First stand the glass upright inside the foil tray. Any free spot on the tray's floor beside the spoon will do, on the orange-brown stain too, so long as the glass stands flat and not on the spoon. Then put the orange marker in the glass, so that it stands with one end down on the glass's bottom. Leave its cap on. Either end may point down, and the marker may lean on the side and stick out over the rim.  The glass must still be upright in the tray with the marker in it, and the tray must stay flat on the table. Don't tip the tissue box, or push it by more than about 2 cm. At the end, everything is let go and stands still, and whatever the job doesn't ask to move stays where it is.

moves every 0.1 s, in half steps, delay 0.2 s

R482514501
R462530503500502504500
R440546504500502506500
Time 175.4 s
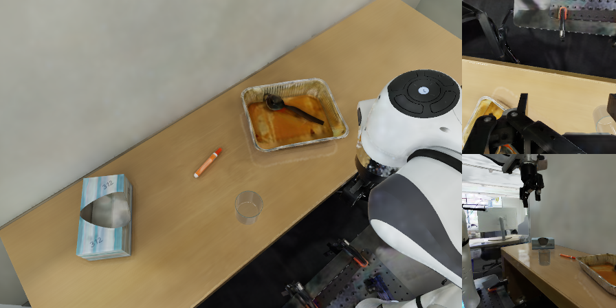C563 R573652313522597508430521432088e630591211

R421558505499502508500
R413564506499504510500
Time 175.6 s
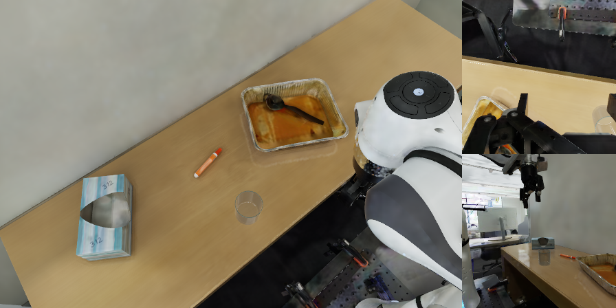C563 R570655313521597508430521431088e629590212

R409564506497504510500
R409564506497506510500
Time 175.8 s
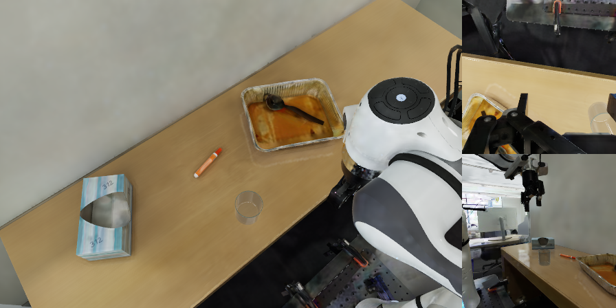C563 R565659313519598507430519431088e628589215

R411562506497506510500
R409562506499506510492
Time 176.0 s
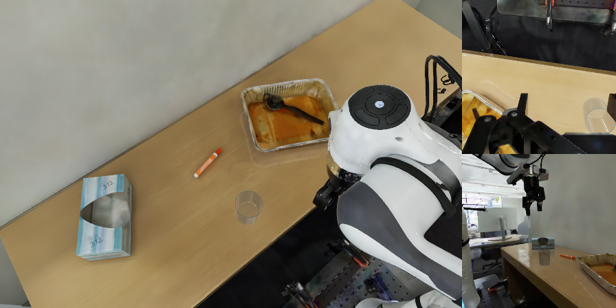C563 R559664314517598506429517431088e625587218

R411562506499506510492
R410562504499506510485
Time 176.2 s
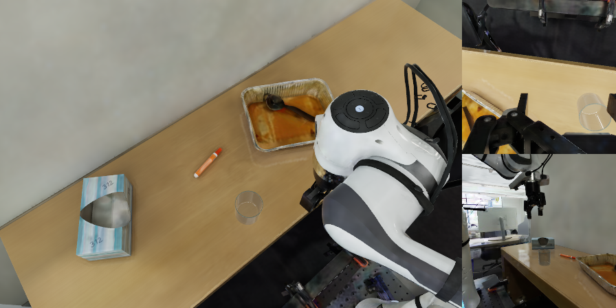C563 R553668314516599506428515432087e623585221

R412562504499506510492
R410562504499506510485
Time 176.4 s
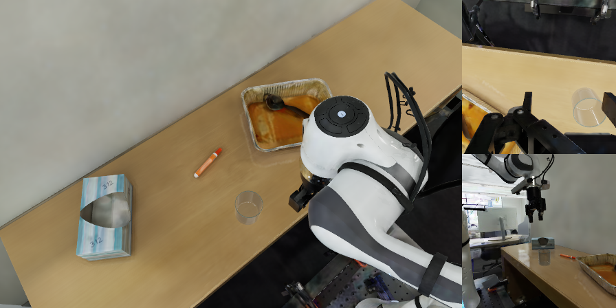C563 R547673314514599505428514432079e620583225

R410562504497506510492
R410562504497506510485
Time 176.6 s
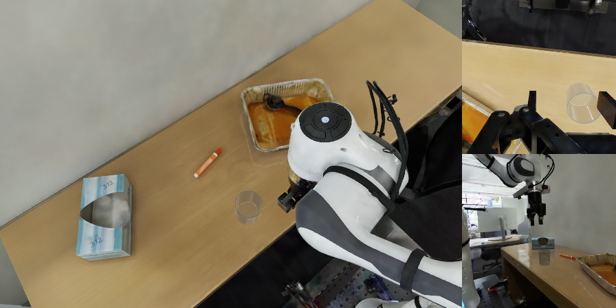C563 R542677315512599505427512433070e617582229

R409560506497506510493
R407558508497506510486
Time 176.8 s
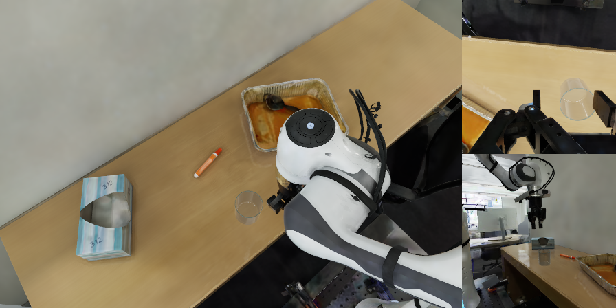C563 R536683315510599505427510433062e613581232

R405556510497506510493
R403558509497506510484
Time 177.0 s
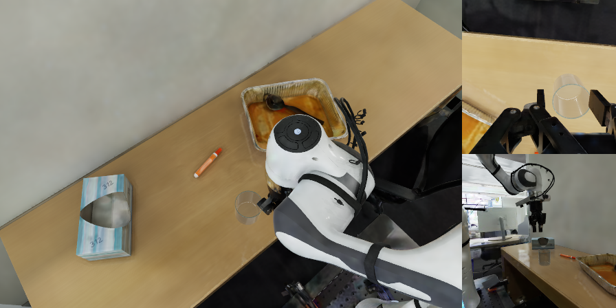C563 R531687315508600504426509433056e610580236

R405558510497504508489
R427542507498504506492
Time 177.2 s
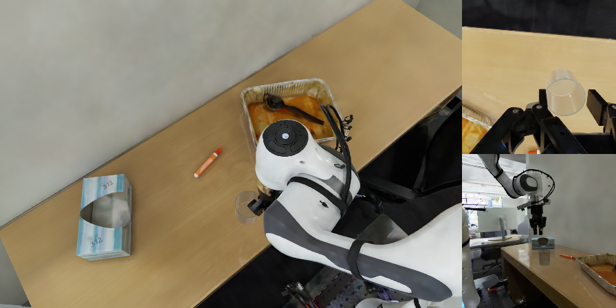C563 R525692315506600504426507434048e605580241

R433540505498504506500
R441534508500504504500
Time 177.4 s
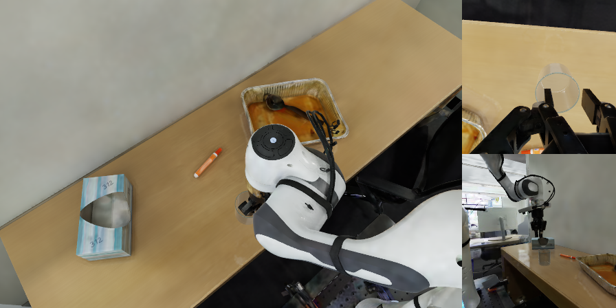C563 R520696316505600503426506433040e602580245

R443532506500504504500
R450526505
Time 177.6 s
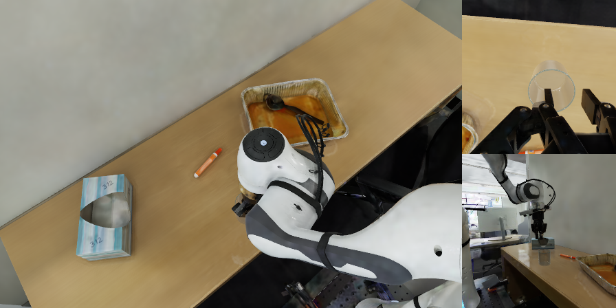C563 R518699316505600503425505434040e599580248

R455524507
R463520508
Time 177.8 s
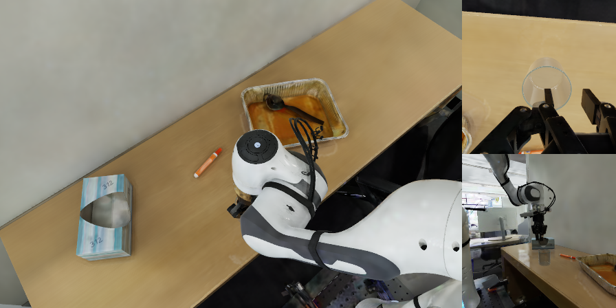C563 R515702316505600502425505434040e596580250

R467516508
R471514508
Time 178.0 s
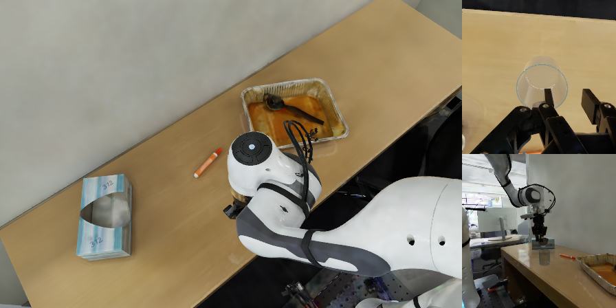C563 R513704316504600501425504434040e594581252

R471512508
R473512508
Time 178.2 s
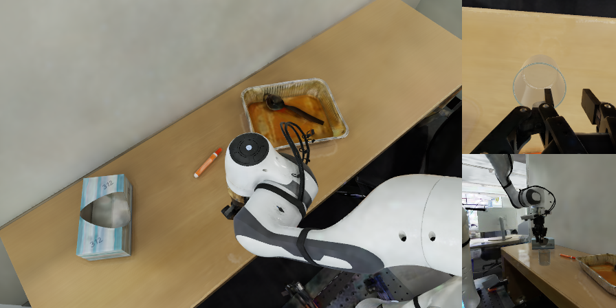C563 R512705316504600501425504434040e593581253

R473512508
R477508508
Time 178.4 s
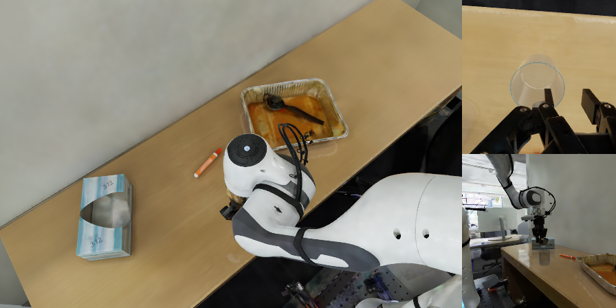C563 R511706316504600501425504434040e592581254

R479502509
R483498509
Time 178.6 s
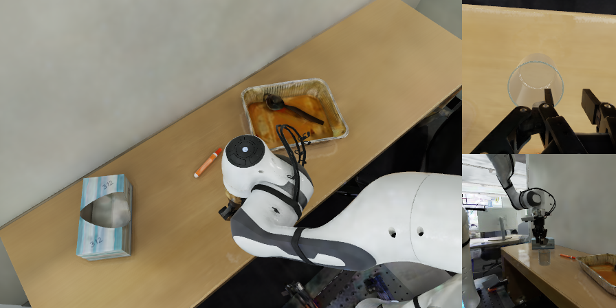C563 R511708316504600501425503434040e591581255

R483496509
R485496507
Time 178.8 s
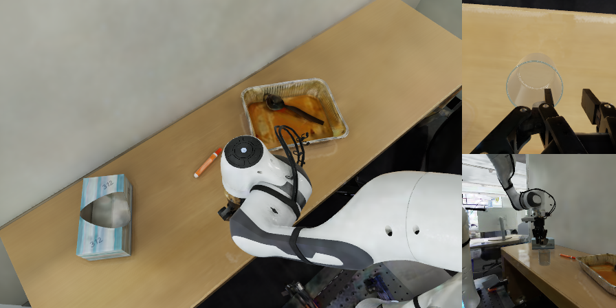C563 R510708316504600501425503434040e591581255

R485496507
R488498505
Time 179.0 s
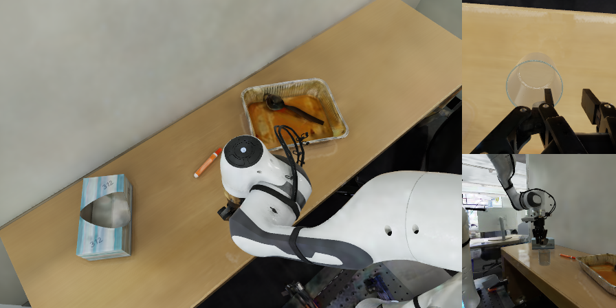C563 R510708316504600501425504434040e591582255

R492498503
R496500502
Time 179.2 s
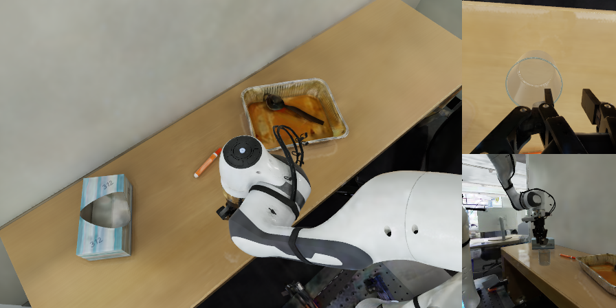C563 R509707316504600502424504435040e591582255

hold
hold
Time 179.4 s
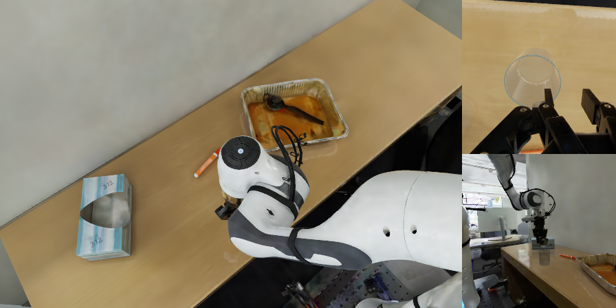C563 R508707317504600503424504435040e590582256

hold
hold
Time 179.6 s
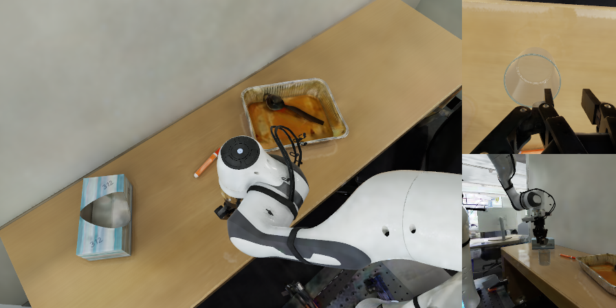C563 R508708317504600503424504435040e590582256

R502520500
R504540500
R504556500
R508562499
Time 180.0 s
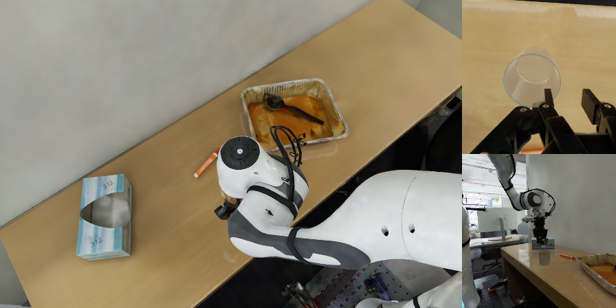C563 R508709317503600503424504435040e589582257

R510558499
R512546499
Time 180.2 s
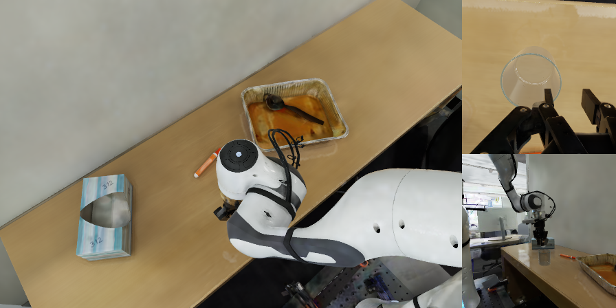C563 R508713317503600503424504435040e588583259

R514536501
R514528501
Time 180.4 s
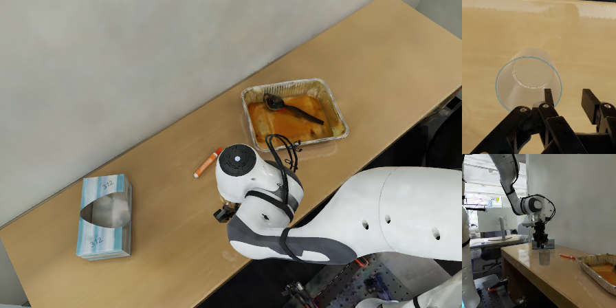C563 R507717317504600502425504434040e586584261

R516524503
R516522503
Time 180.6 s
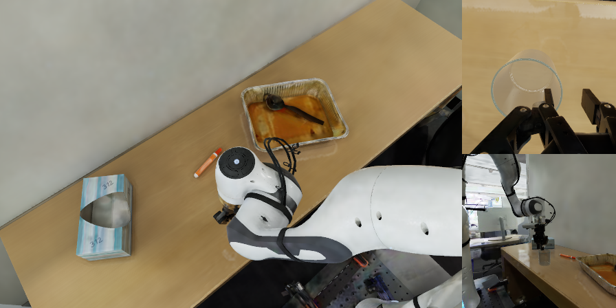C563 R507719317504600502425504434040e585584262

R516522503
R516522501
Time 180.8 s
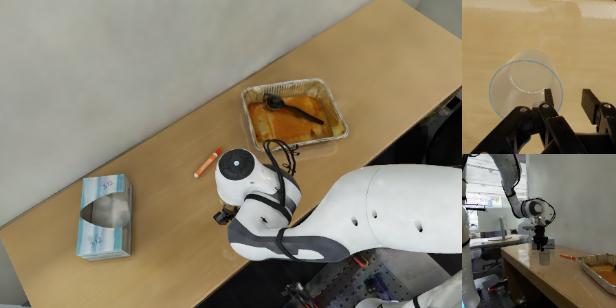C563 R507721317504600502425504434040e584585263

R516516501
R516510501
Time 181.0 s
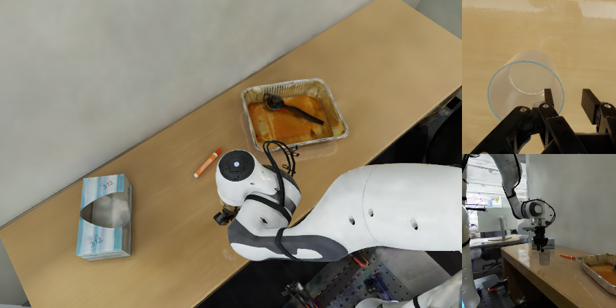C563 R507722317504600502425504434040e583585264

R516506501
R516502501502502500460
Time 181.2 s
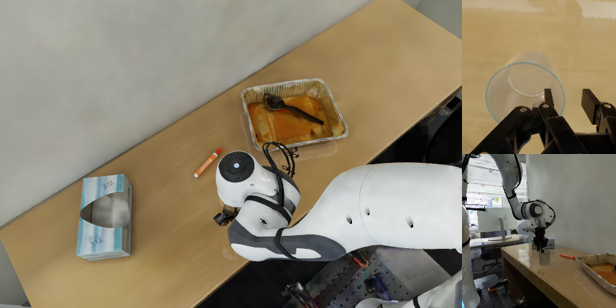C563 R507723317504600502425504434040e583585264

R514502501502502500460
R512500501500502500462
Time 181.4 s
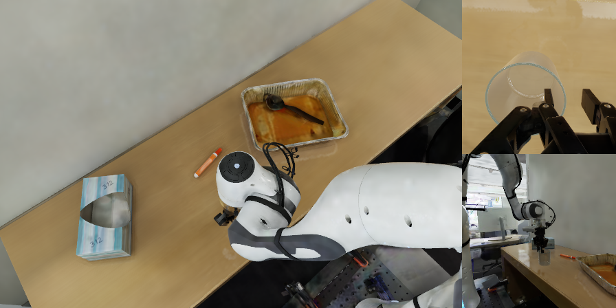C563 R508724317504600502424504435037e583585264

R508496499500500500473
R504494498500500500484
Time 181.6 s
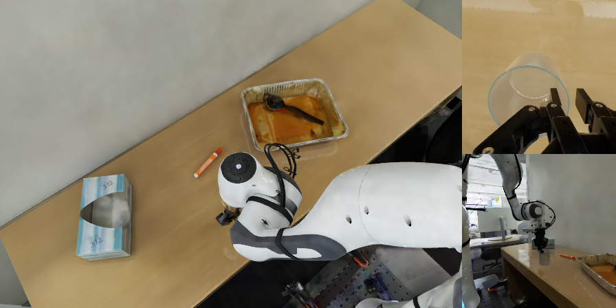C563 R509724317504600502424504435016e583585264

R502492498500500502494
R502492498500500502495
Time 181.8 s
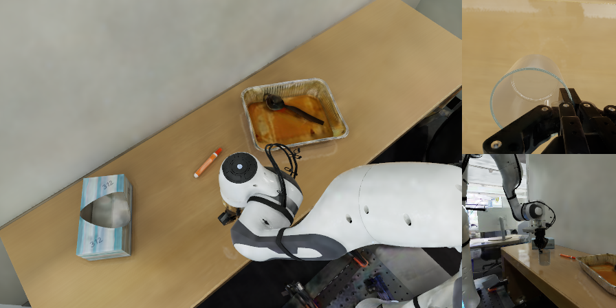C563 R509725317504600502424504435004e583585264

R502492498500500500495
R500492498500500500495
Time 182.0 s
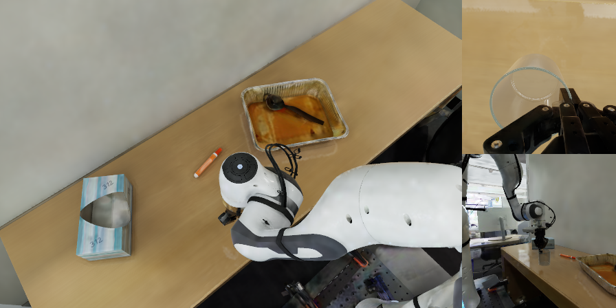C563 R509724317504600502424504435004e583585264

R498494500
hold
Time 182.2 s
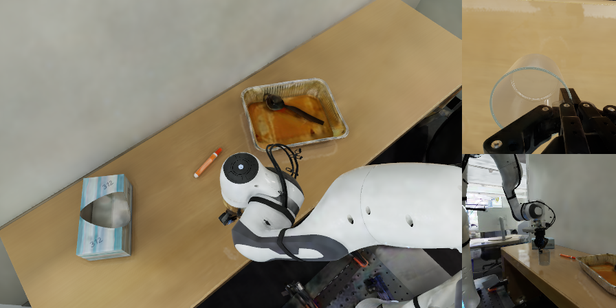C563 R509724317504600503424504435004e583585264

hold
hold
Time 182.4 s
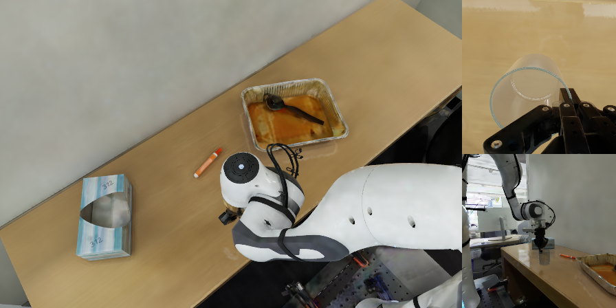C563 R509724317503600503424504435004e584585264

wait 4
R500478498
R500456498
R502430504
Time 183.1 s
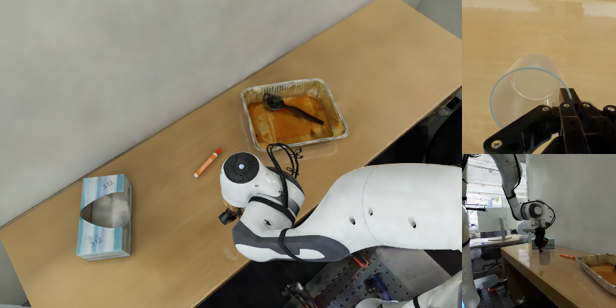C563 R510723317503600503424504435004e584585263

R499410510
R502404522
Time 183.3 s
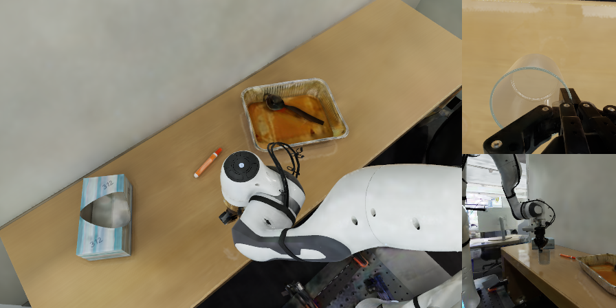C563 R510720317504600502423505436004e585584262

R506404532
R515418551
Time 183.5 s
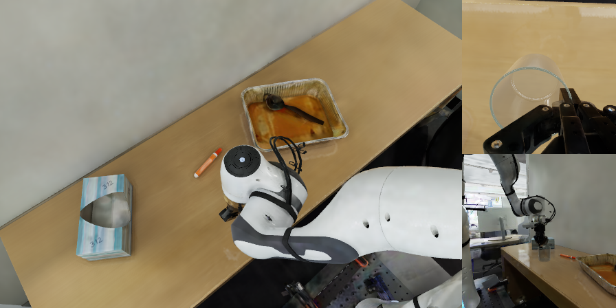C563 R510714318504600503423505437004e588583259

R520430565
R525450580
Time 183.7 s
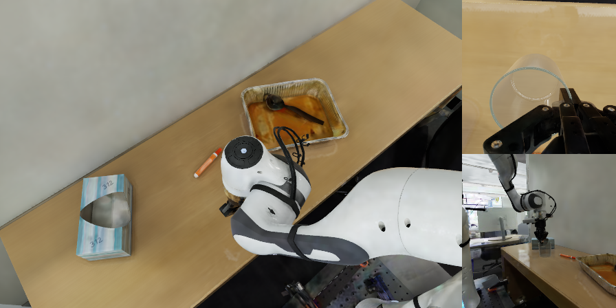C563 R511707320504600503423505436004e591582256

R524464586
R524480592
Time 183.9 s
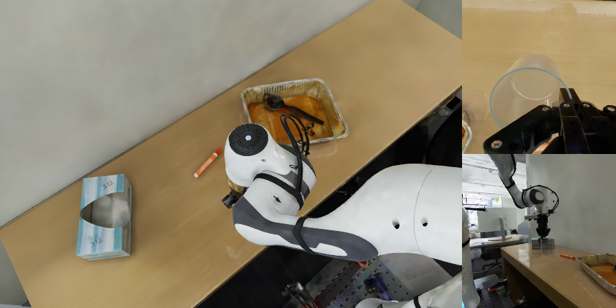C563 R513702325504600504423505436004e593581255

R522490594
R519500598
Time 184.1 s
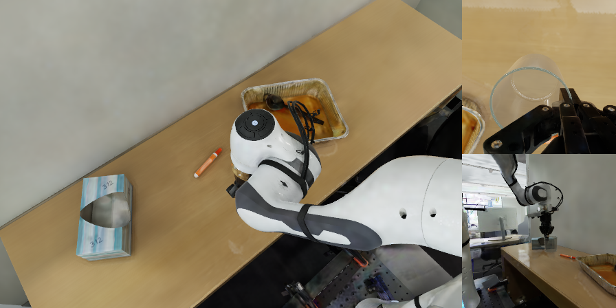C563 R516699331503600504423505437004e593581256

R517508599
R517514601
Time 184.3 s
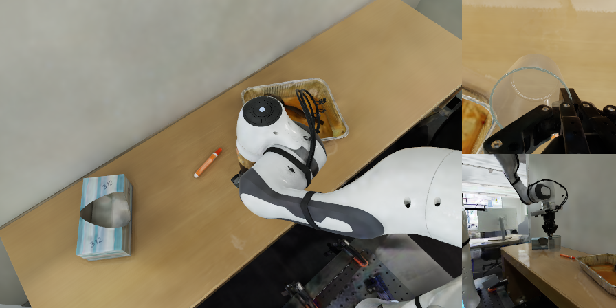C563 R519698336503600504423505437004e593581257

R517516603
R519516606
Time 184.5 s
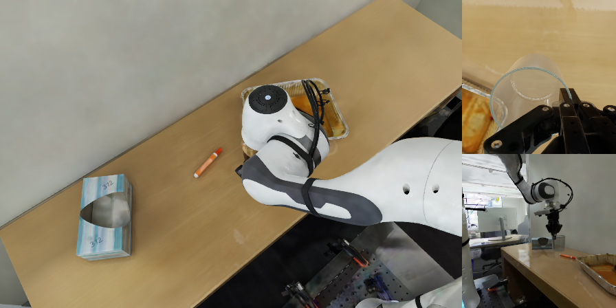C563 R521698343503600504423504437004e593582260

R519516608
R519514608
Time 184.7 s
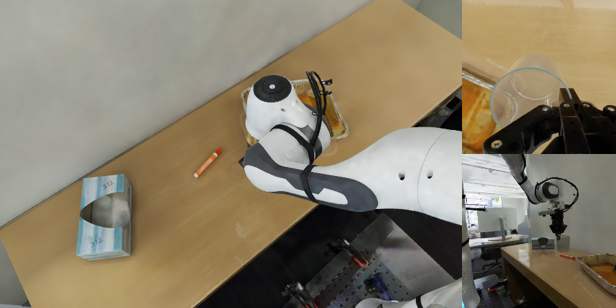C563 R523698349503600503423504437004e592583263

R519514610
R519514610
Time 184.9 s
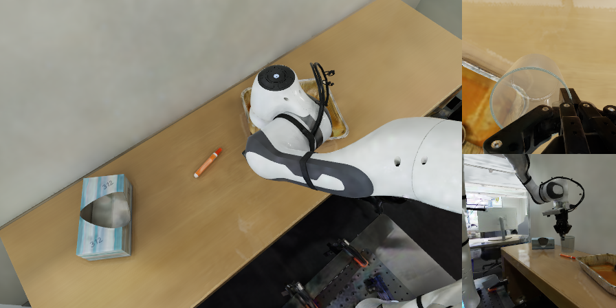C563 R525699355503600503423504437004e591584266

R521516610
R521518610
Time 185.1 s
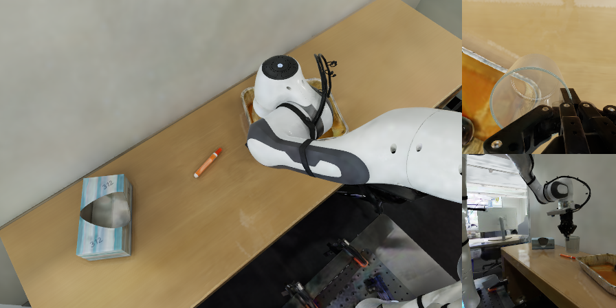C563 R528699362503600503423504437004e590585270

R521518606
R510518583
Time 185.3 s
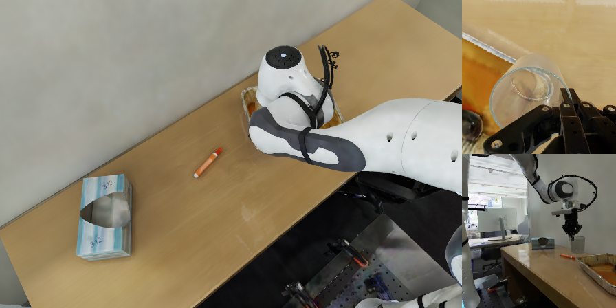C563 R530699368503600503423505437004e589587273

R509516577
R505516569
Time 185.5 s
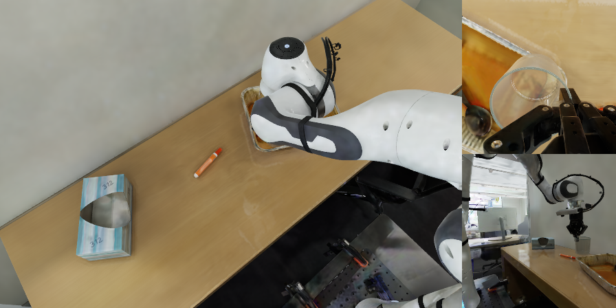C563 R532699374503600504423505437004e588588276

R505514567
R506514561
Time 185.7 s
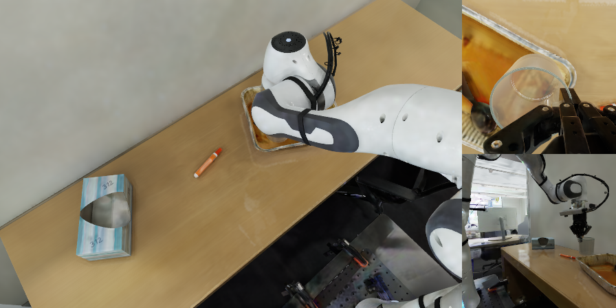C563 R533699378503600503423505437004e587589279

R506516555
R505516548
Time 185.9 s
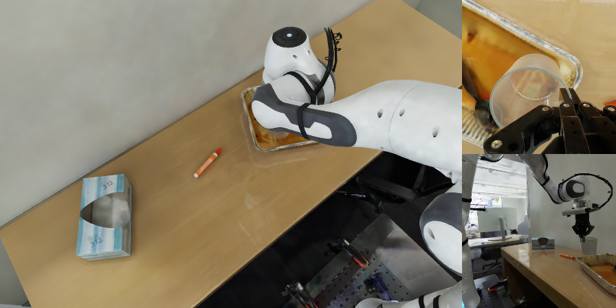C563 R534699381503600503423505436004e587590281

R503516544
R503516542
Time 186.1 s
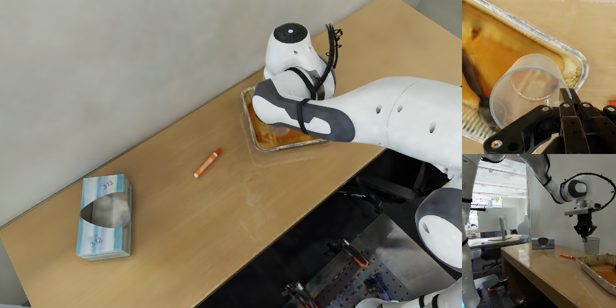C563 R535699383503600503423505436004e586591282

R503516540
R503516540
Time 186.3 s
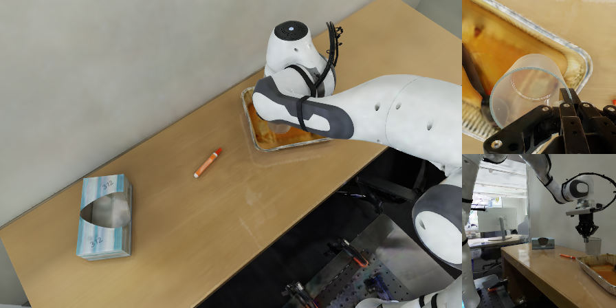C563 R535700385503600503423505436004e586592283

R503516538
R502516532
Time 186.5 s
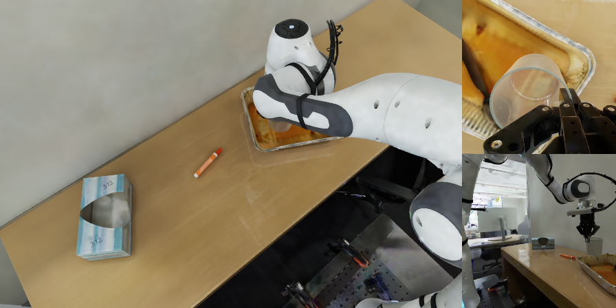C563 R535700386503600503423505436004e586592284

R500514526
R498514522
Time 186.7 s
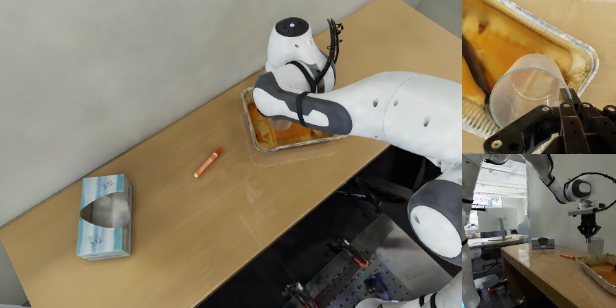C563 R536700387503600503423505436004e586593285

R498514522
R499514520
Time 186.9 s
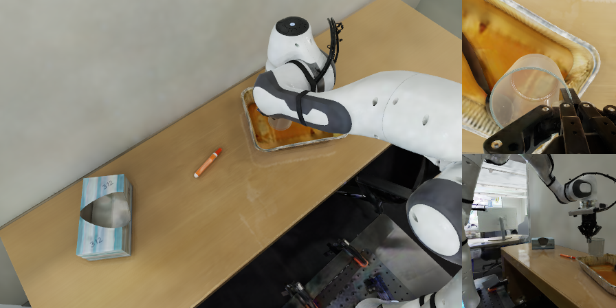C563 R536700387503600503423505436004e586593285

R499514520
R499512514
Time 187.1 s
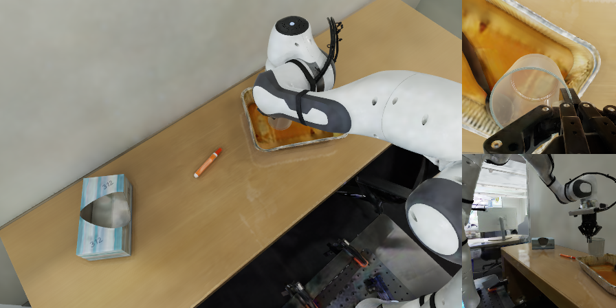C563 R536700388503600503423504436004e585594286

R499506508
hold
